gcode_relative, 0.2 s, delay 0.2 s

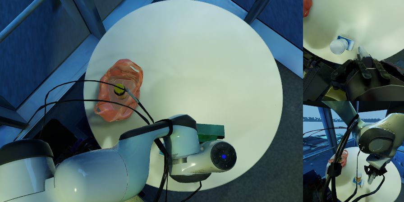R 464 -302 162, -2 2 -100, 60 -80 -3, 30. Camera 334 -189 1182, 18 15 -97, 65 -76 0

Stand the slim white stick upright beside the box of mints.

G91 G1 X-4.8 Y-3.8 Z-16.1 A0.0 B0.0 C0.0 S0.5
